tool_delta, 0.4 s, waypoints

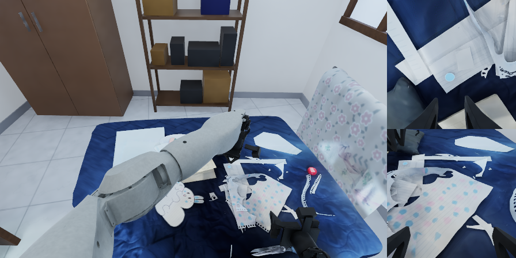R 307 638 281, -1 39 92, 100 3 -1, 89. L 163 647 527, 0 100 1, -42 1 -91, 28. Base. Camera 715, 0 67 74, 100 0 0

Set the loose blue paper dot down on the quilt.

L487502524500499499500
